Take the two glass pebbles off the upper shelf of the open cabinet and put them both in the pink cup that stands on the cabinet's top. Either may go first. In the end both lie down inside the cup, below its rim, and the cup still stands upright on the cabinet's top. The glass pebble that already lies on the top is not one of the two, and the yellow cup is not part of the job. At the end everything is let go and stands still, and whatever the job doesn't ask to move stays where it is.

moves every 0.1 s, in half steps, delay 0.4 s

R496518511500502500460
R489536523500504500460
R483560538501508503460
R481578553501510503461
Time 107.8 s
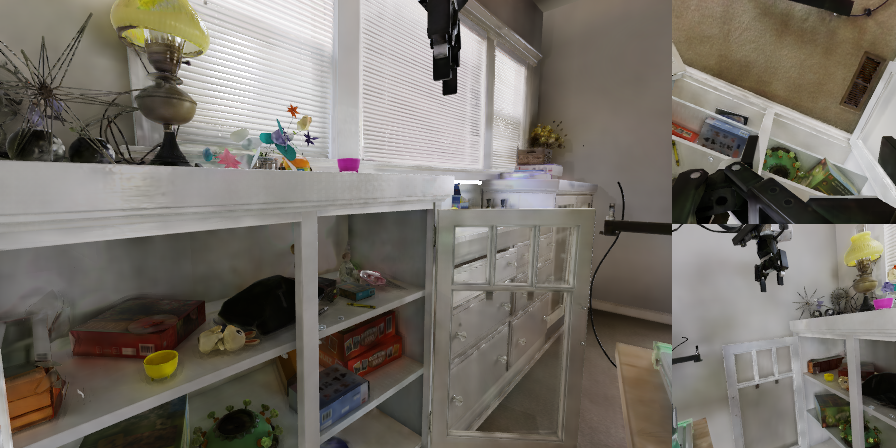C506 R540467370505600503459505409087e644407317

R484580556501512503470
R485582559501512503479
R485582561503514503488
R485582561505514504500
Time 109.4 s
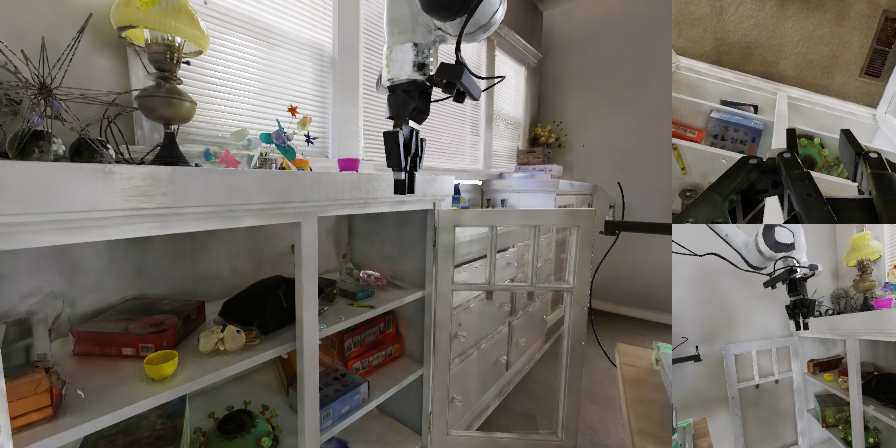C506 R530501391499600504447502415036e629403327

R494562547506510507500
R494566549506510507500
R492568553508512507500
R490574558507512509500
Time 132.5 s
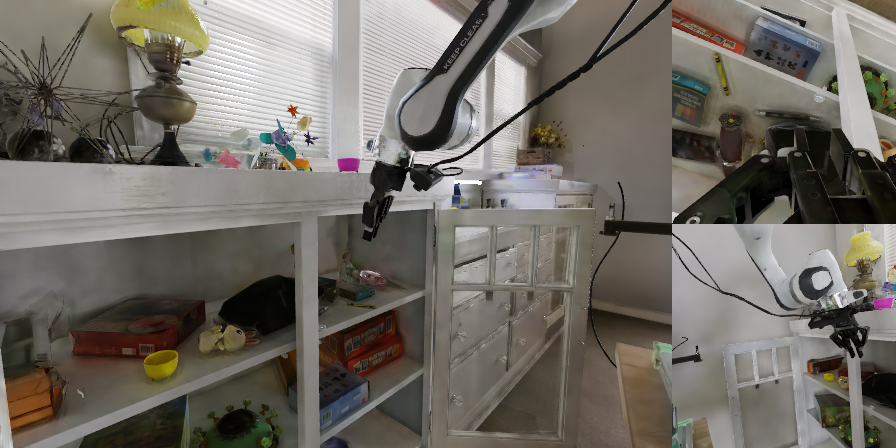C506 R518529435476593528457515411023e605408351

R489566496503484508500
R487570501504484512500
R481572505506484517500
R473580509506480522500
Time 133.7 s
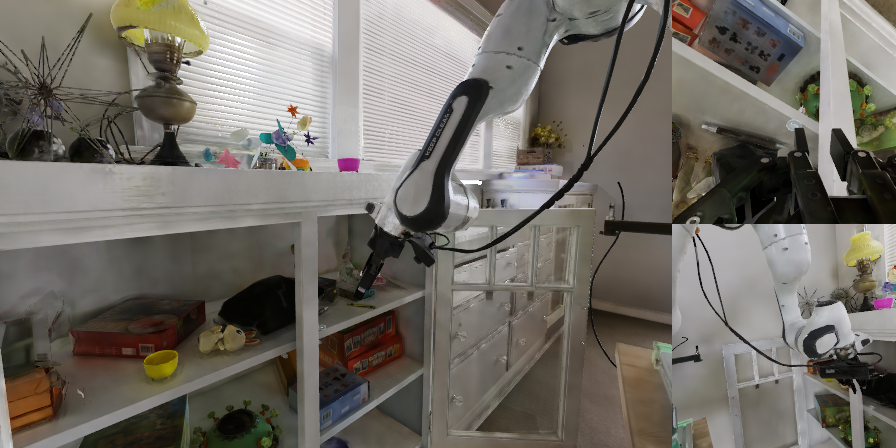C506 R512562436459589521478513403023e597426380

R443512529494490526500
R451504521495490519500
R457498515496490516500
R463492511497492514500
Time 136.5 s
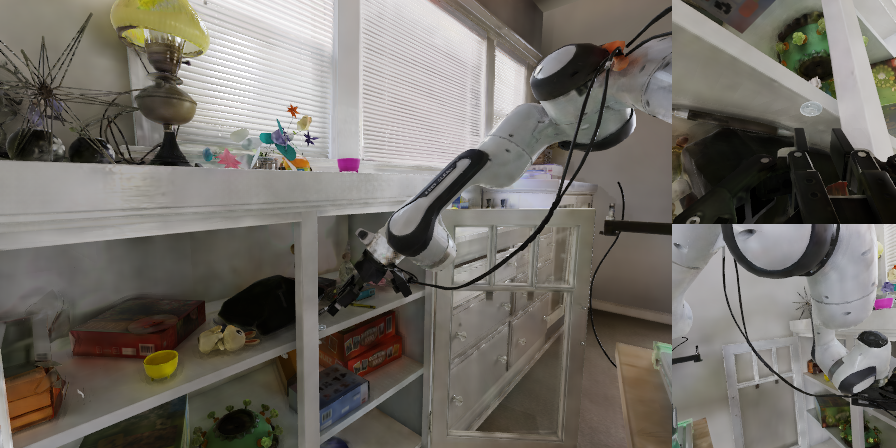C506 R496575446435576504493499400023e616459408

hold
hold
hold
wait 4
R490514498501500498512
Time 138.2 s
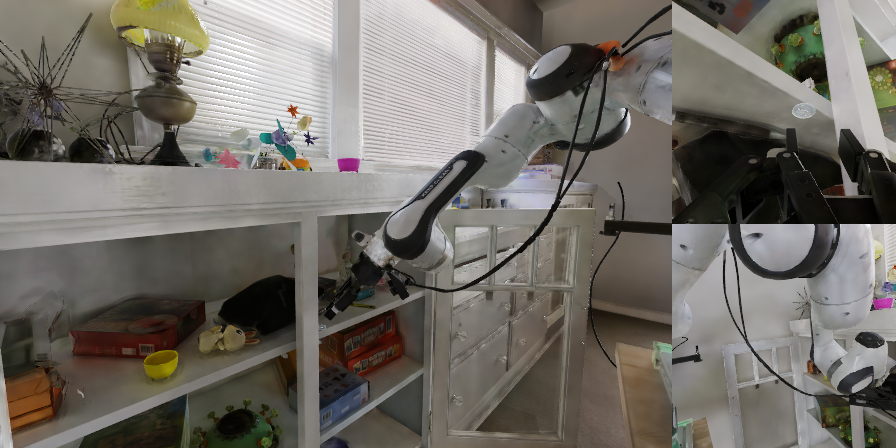C506 R494576444436577503494499400036e613459408

R480538513
R480540513
R480538513
R482532512
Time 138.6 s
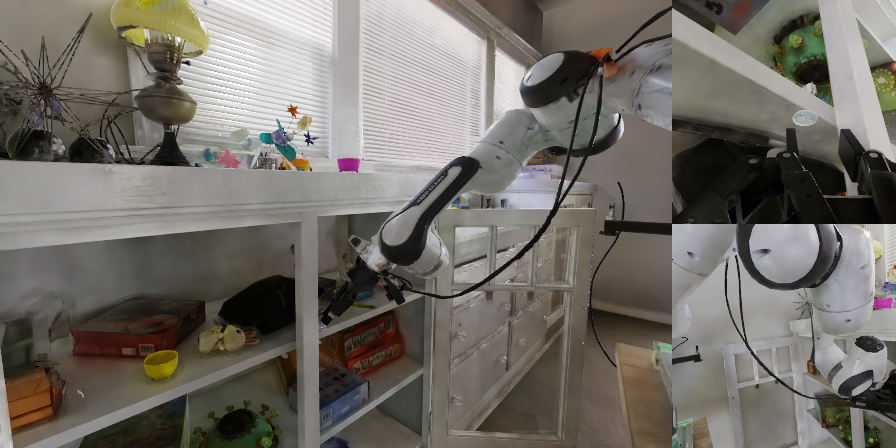C506 R492580445436577503494499400036e610462409

R484528513
R487524512
R487522512
R487522512
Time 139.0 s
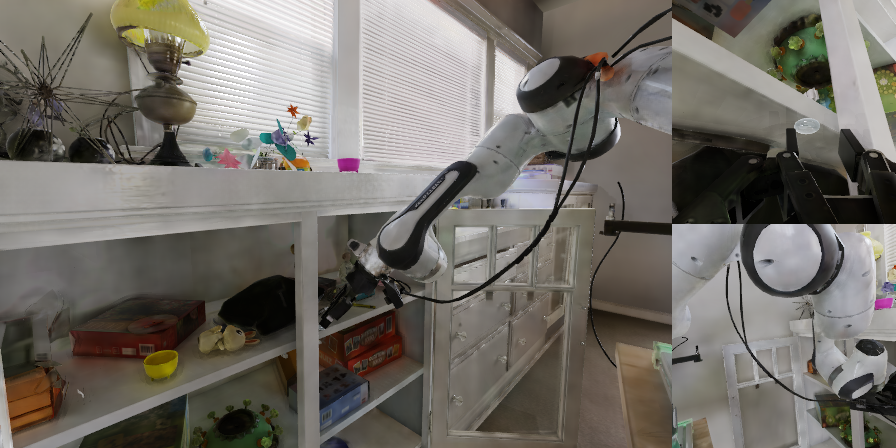C506 R491582445436577503493499400036e609464409

R488520508
R491516507
R494510504
R499504504
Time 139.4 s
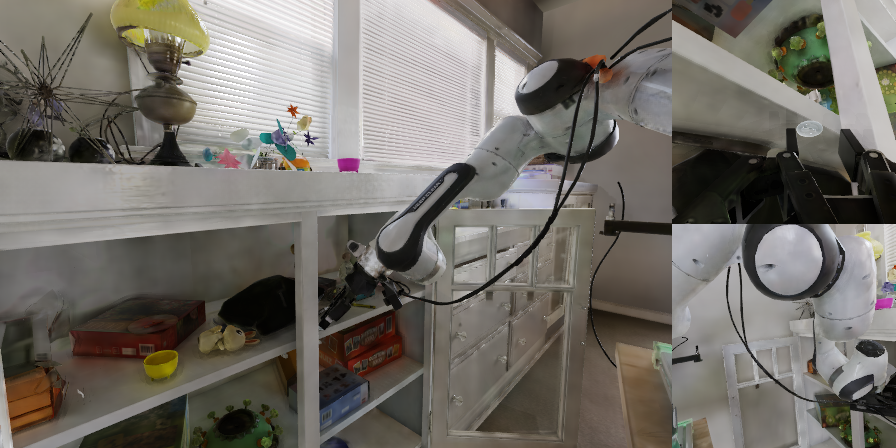C506 R491583445436577504493499400036e609465409

hold
R504500500
R505500498
R506500496
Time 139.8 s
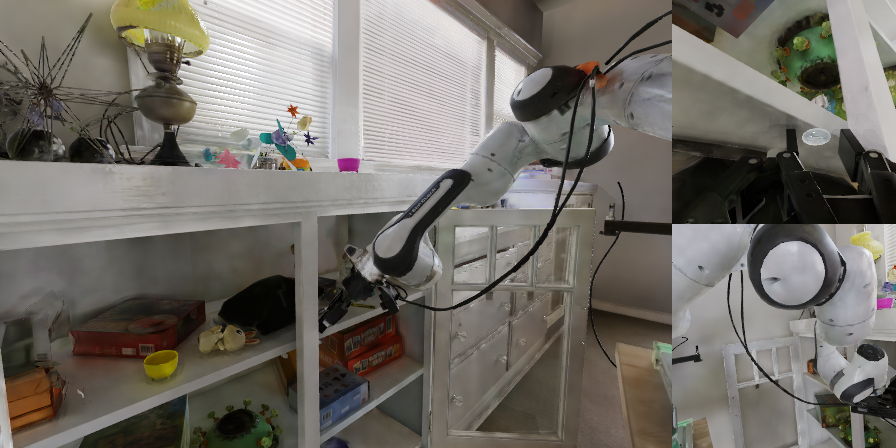C506 R489585446436576504492499400036e607468409

R506500496
R506500496
R506500496
R506500496
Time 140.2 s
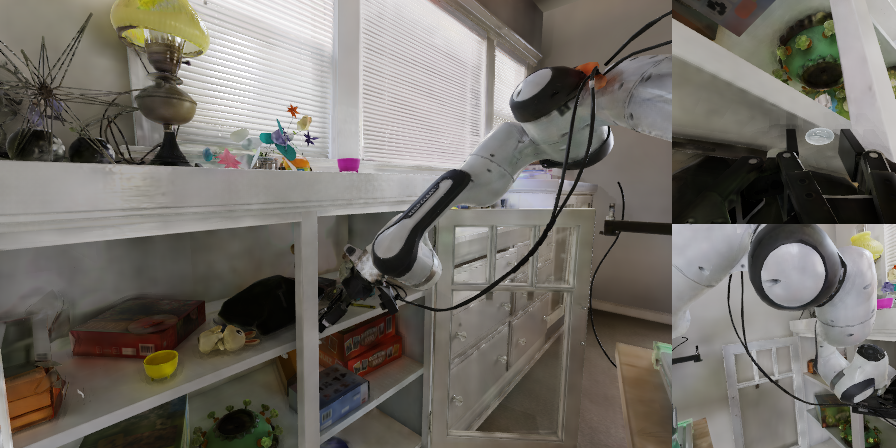C506 R488585447435576505493500400036e607468409

R506500496
R503500497500500500464
R499500497500500500464
R500500496498500499467
R498500493498500499476
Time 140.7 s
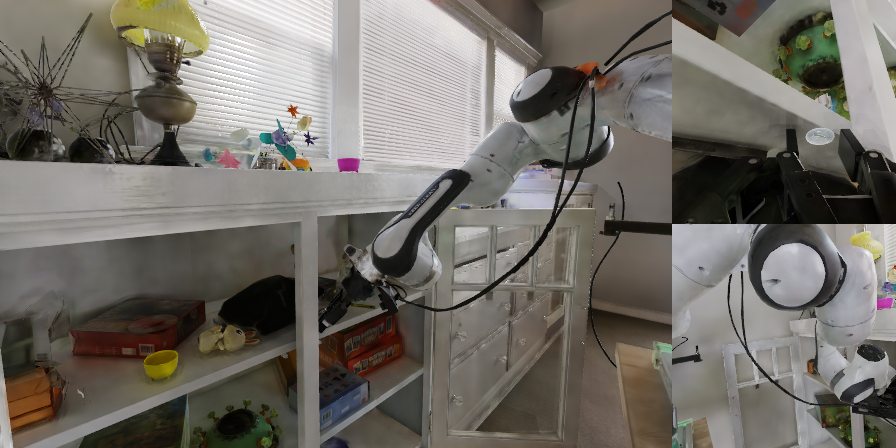C506 R488585447435576505493500400036e607468409

R498502495498500499480
R498502495498500499480
R498502495498500499480
R498502495
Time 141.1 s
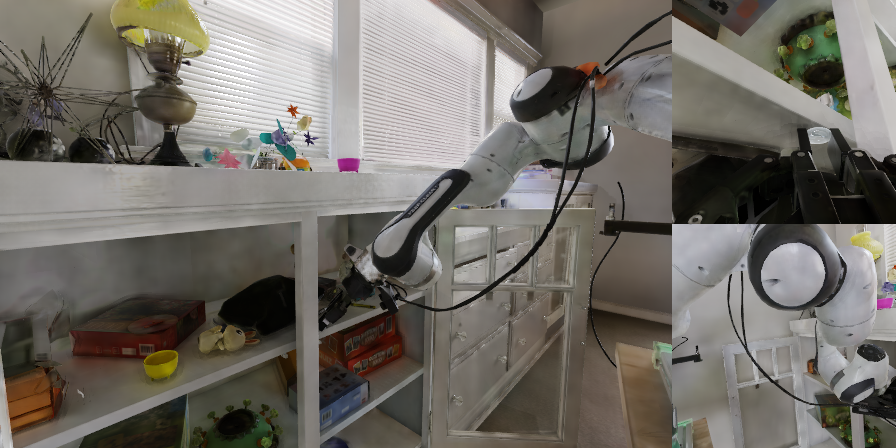C506 R489585447435576505492500400020e607468409

R498502495
R498502495
R498502495
R498502495
R498502495
R498502495
R498502495
R507482492
R516462491
R539450477499508497490
R560440463500516496490
R567436456500520494490
R584416445502522484490
R595396439503524475490
R596368441506526468490
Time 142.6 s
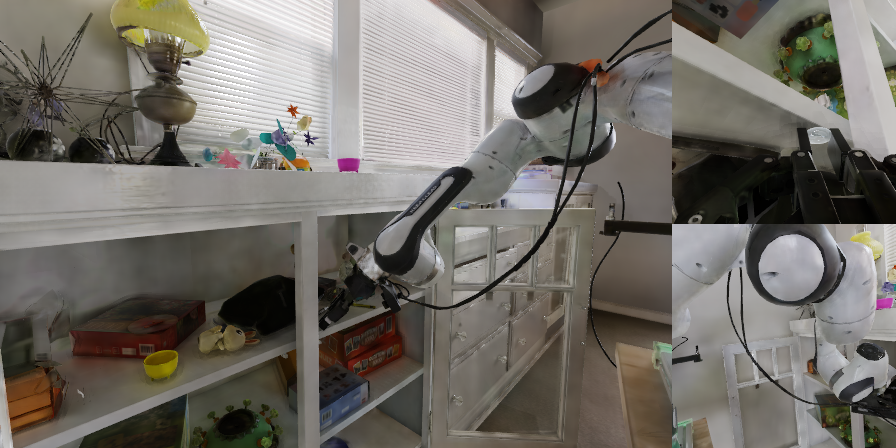C506 R491584446435576506491500400020e608465409

R571382457506520474490
R567366460507520472490
R566358464502522468490
R569348467499526465490
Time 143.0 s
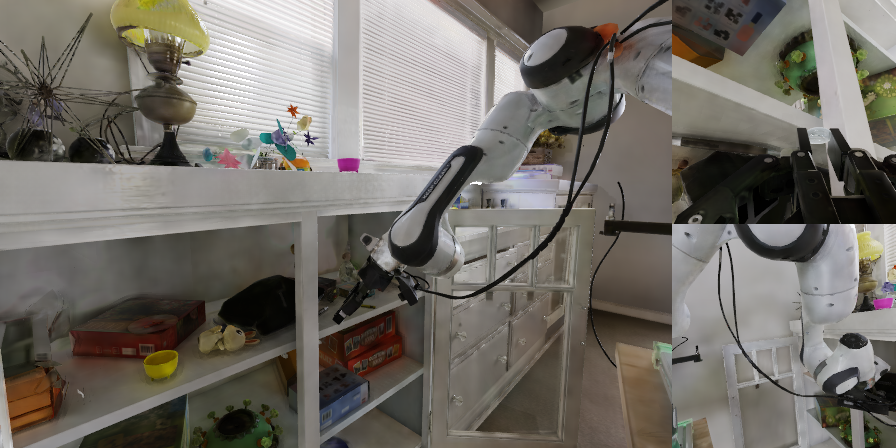C506 R501577440441580511482500402020e607450403

R560328472498528467490
R541360478501522477490
R537358476499524480490
R536362480500526485490
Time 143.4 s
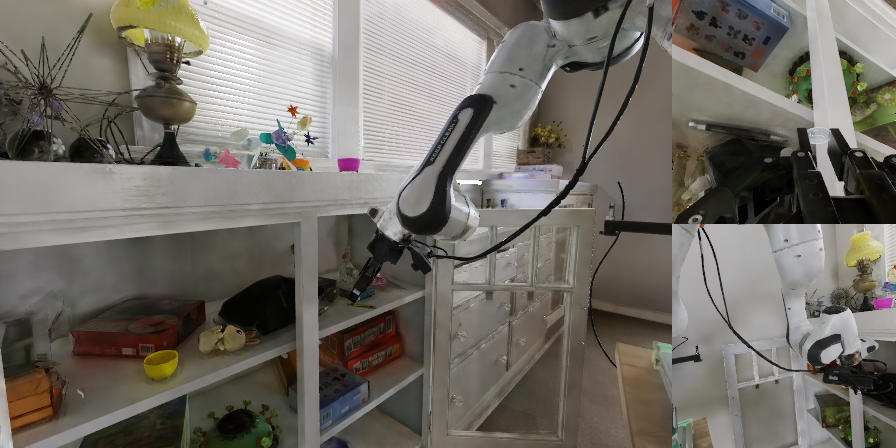C506 R510561435453587517473504404020e604428385

R534352485501530487490
R527336491506532491490
R522326494507532494490
R513322499507532498490
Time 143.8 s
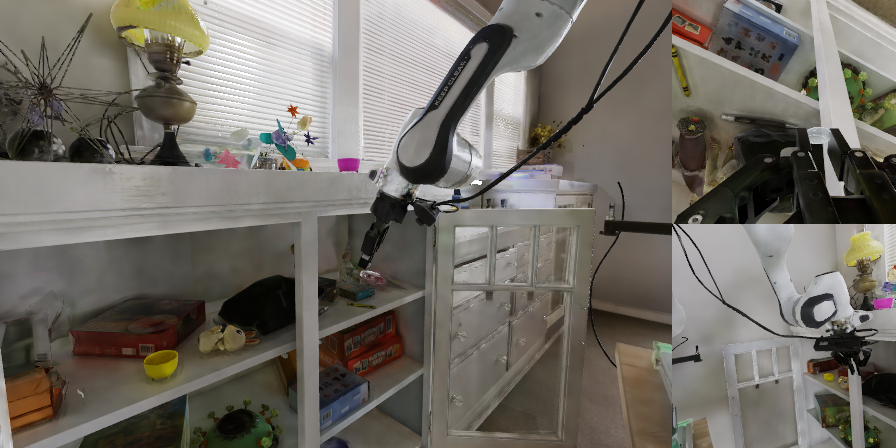C506 R516541434466592520464507407020e605412363

R507322505507532503490
R495326517507530509490
R485330526507530514490
R470342544506526517490
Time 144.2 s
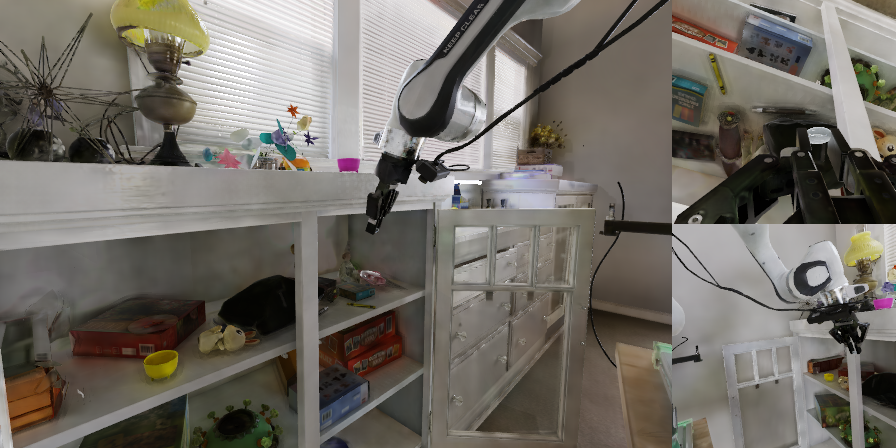C506 R521520434473593526452510413020e610406346

R455352560503524519490
R437374578502522522490
R425390593499520525490
R430424584496514520490
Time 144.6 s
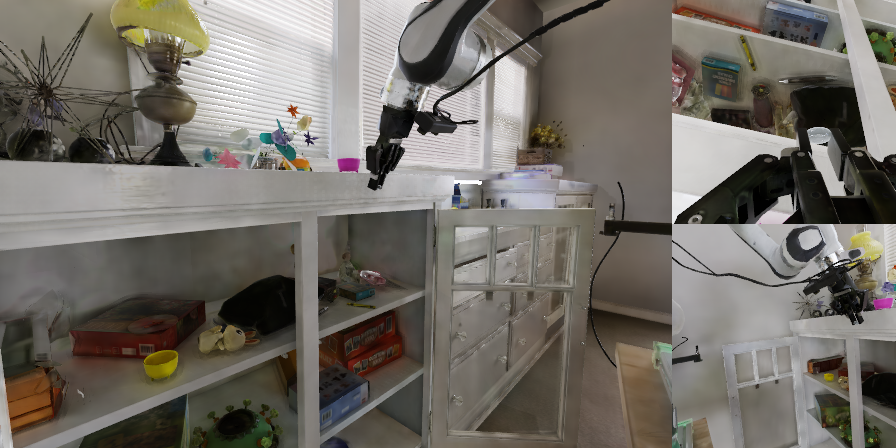C506 R522496438474590534439511421020e614404333

R442454570497510514490
R456474551496506509490
R464482537498506506490
R469480529499506504490
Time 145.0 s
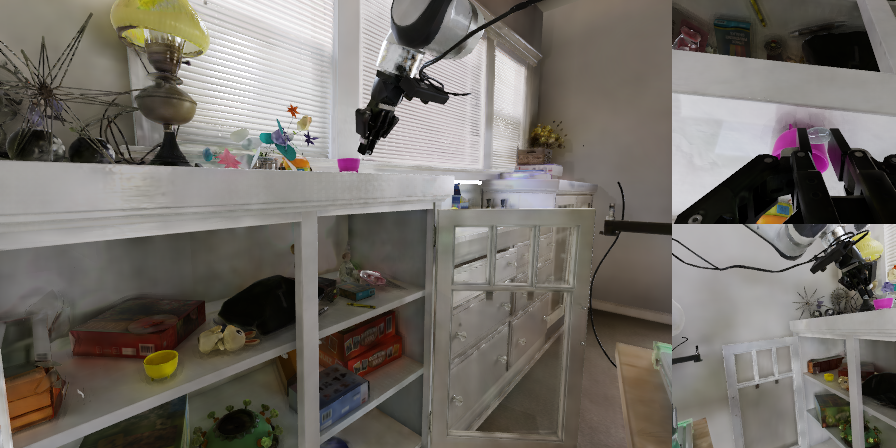C506 R517478445468586539431507428020e614404332

R473478526500506504490
R475476525
R477478525
R480482522
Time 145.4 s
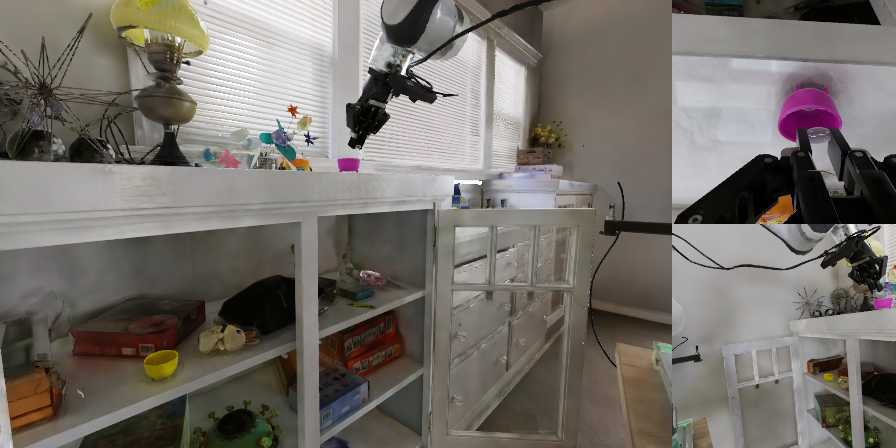C506 R511474453464585539429502430020e612404340

R482486519
R486488514
R487490512
R489490511
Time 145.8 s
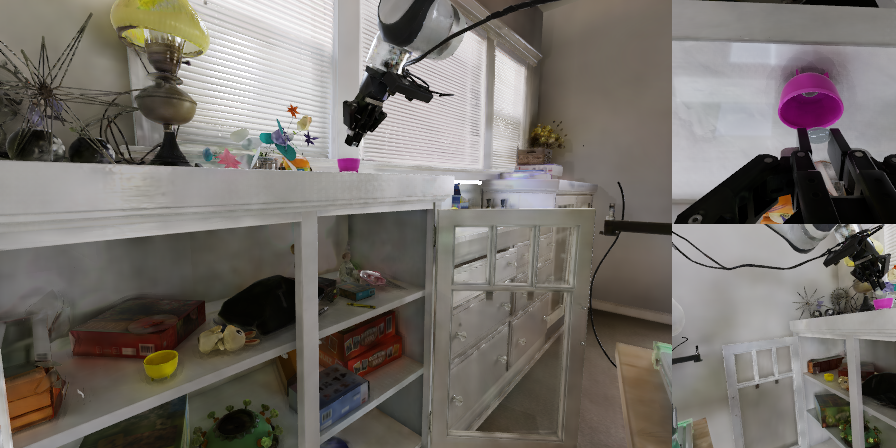C506 R509472455462584539428500430020e612405342

R490490509
R489492506
R490494505
R491498501
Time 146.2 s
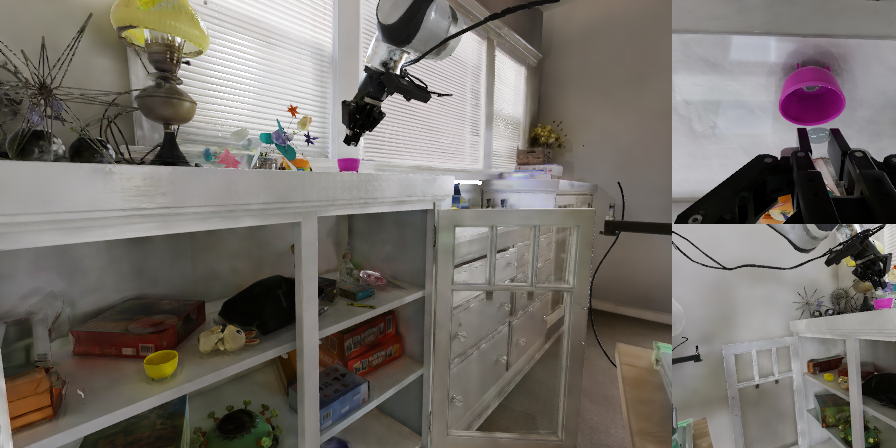C506 R508472456462584539428500430020e611405343

hold
hold
hold
R504500500
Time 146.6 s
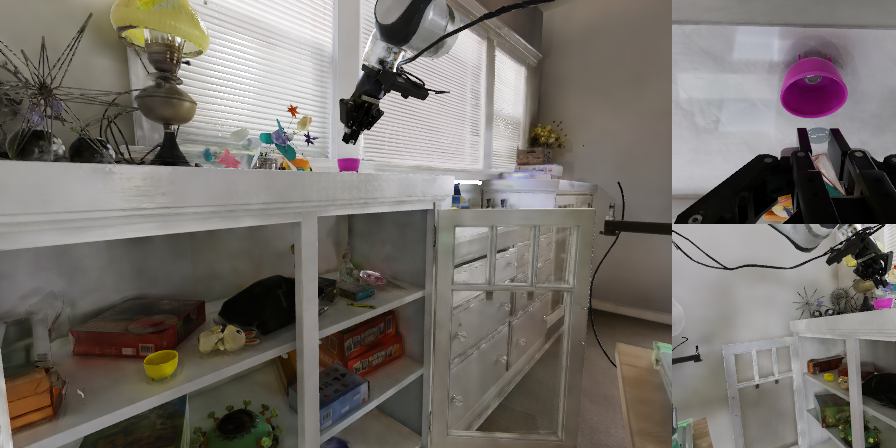C506 R507470457463584540427501431020e611405344

R504500500
hold
hold
hold
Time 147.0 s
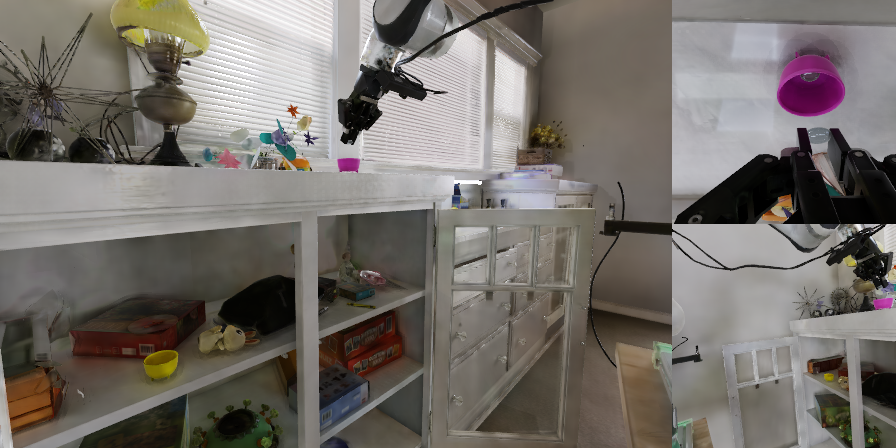C506 R507470457463584540427500431020e610405345

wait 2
R500512500
R496524505
R495536507
R493542508
R493540508
R490534509
R491528507502502505490
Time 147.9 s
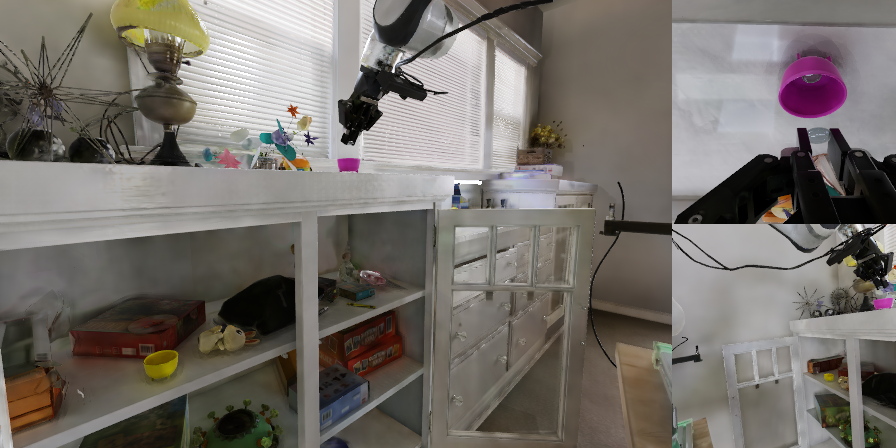C506 R507471458463584539427500431020e610405345

R491524505502502505490
R492524503502502505490
R493524502
R493518502
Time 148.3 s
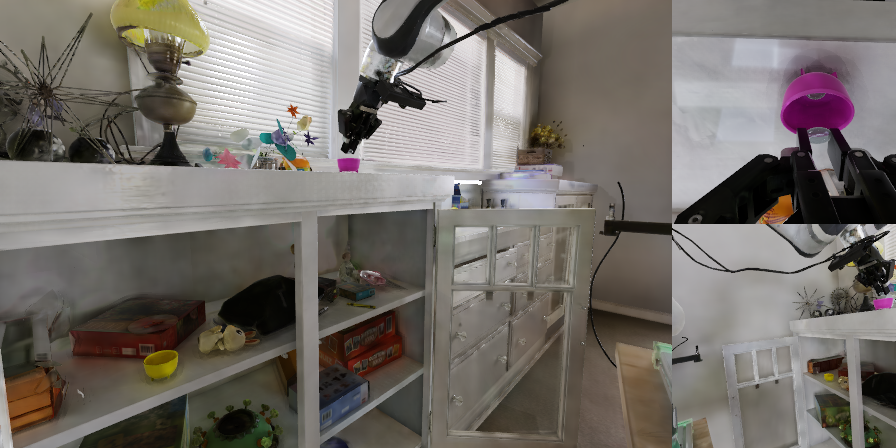C506 R507476458465585538428501431020e610406348

R493514502
R493508502
R493506502
R493506502
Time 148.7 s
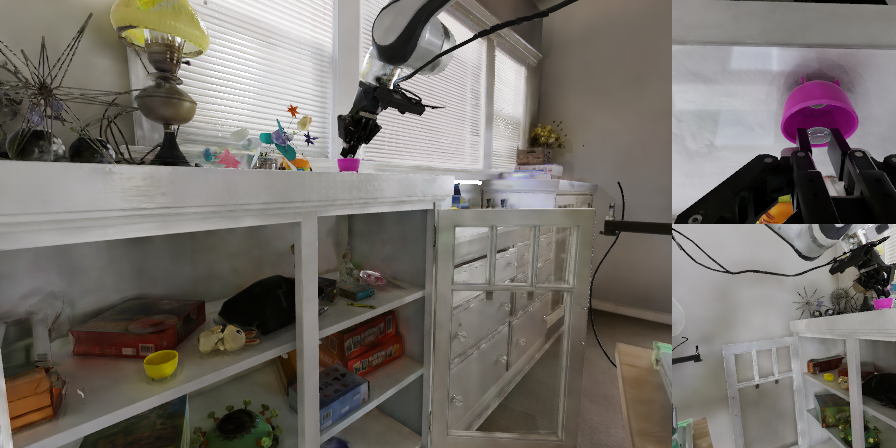C506 R507479459464585538427500431020e609406349

R493506502
R496506500
R496504500
hold
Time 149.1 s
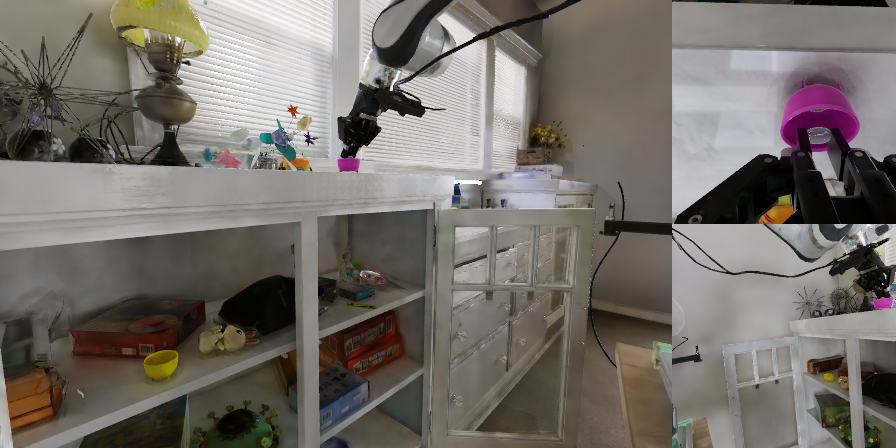C506 R507480459464585538427500431020e609406349

hold
hold
hold
R502498501500500500514
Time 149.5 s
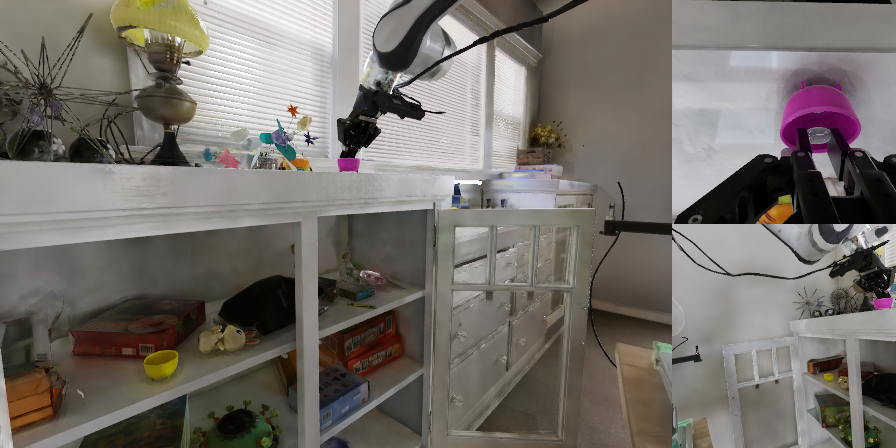C506 R506481459463584539427500432020e609406349

R502498501500500500506
R502496501500500500506
R502494501
R502482501
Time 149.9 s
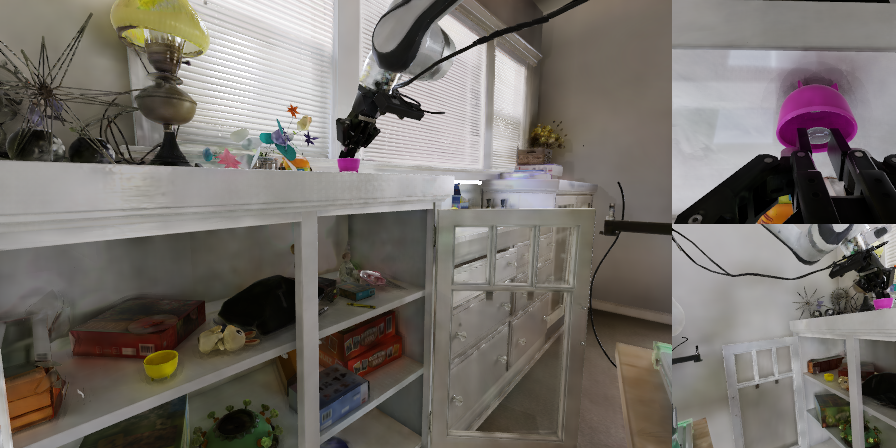C506 R506481459463584539427500432020e609406349

R503470499
R503456497
R507444492
R508456490
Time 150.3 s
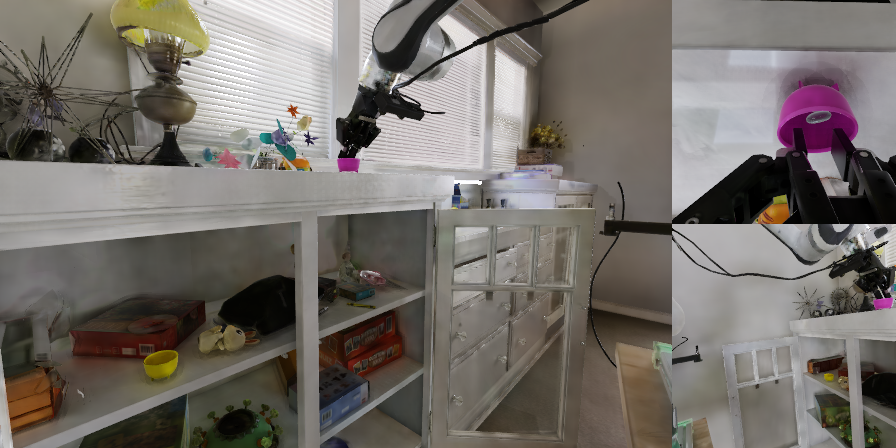C506 R506481459463584539427500432025e609406349

R509470488
R507484488
R504494489494498498500
R504496489494498498500
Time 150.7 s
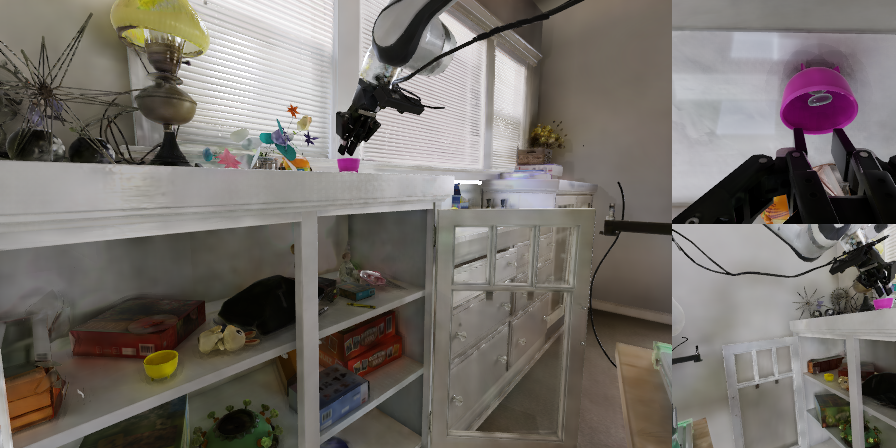C506 R506476460462583541427500432025e610406348

R504496489494498498500
R504494491
R502492494
R501494498
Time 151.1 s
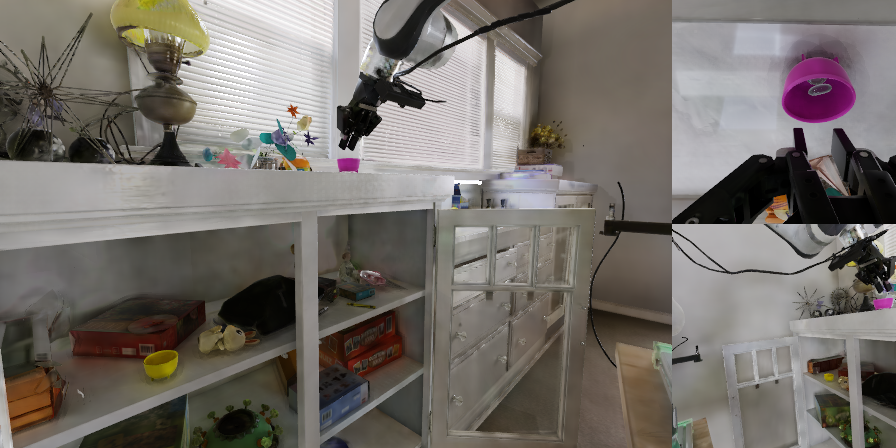C506 R506474459463583542426501432025e610406347

hold
hold
hold
hold
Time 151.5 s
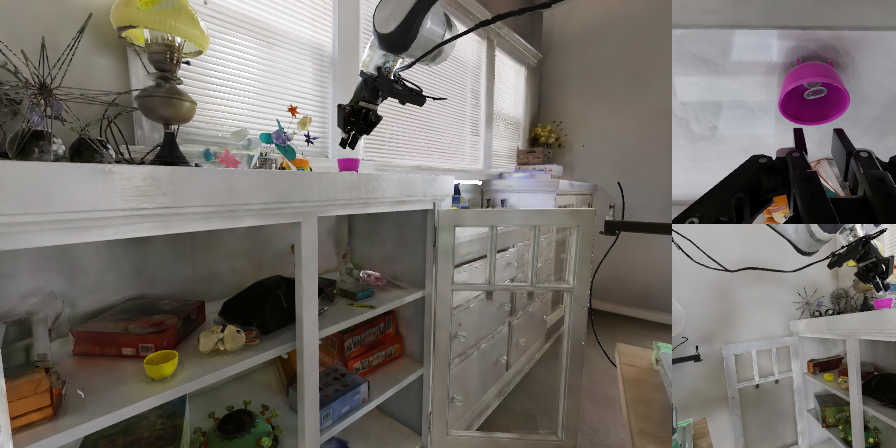C506 R507473458463584540427500432025e610406346

hold
hold
hold
hold
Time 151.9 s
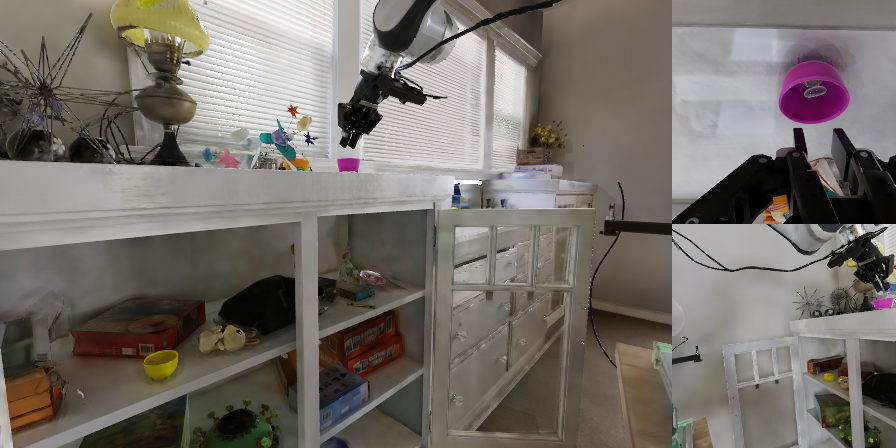C506 R507473458463584539427500432025e610405346

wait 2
R507476492500500500540
R514448486500500500540
R525410475500500500540
R534380464500500500532
R535378460503500499524
R534390462503500499515
R526430474501500498507
